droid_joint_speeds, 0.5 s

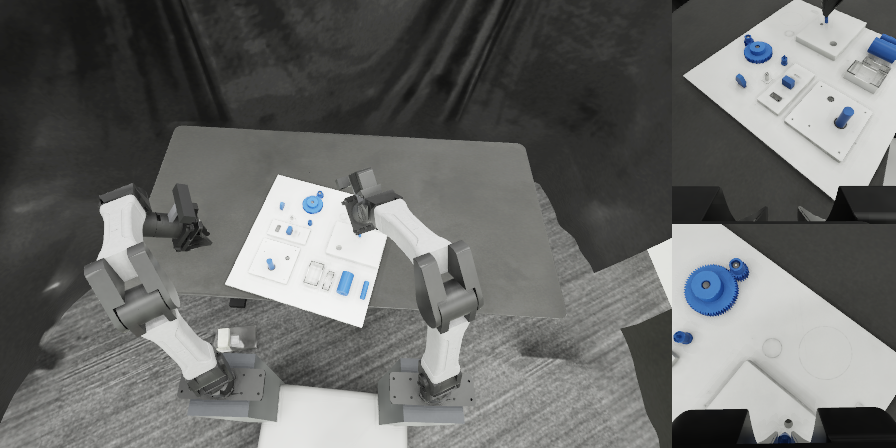R joints 24 111 82 -33 -1 0, 395 -78 57, 43 19 -88, 39 -92 -1, 10. L joints 29 107 84 -75 49 100, 332 322 106, 30 -70 -65, -92 -39 1, 26. Camera -92 -14 961, 49 0 -87, 2 -100 1

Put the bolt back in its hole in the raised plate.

[-0.01, 0.07, 0.04, -0.03, 0.00, 0.00, 1.00, 0.00, 0.00, 0.00, 0.00, 0.00, 0.00, 0.66]
